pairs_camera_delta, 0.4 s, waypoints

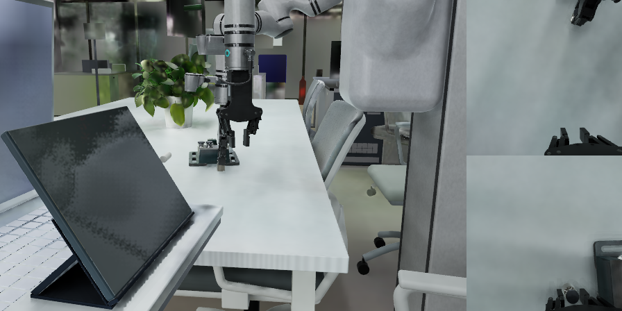R -29 5 1116, -7 97 21, -9 -22 97, 31. L 12 -32 870, 0 98 22, 94 -7 32, 25. Camera 283, 0 -98 -22

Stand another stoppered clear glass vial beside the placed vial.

R: position x=+0 y=-53 z=+9 rotation rx=-0.2 ry=-0.2 rz=+0.1 grip=+1 | L: position x=+1 y=+1 z=+1 rotation rx=+0.6 ry=+0.3 rz=+0.3 grip=+1
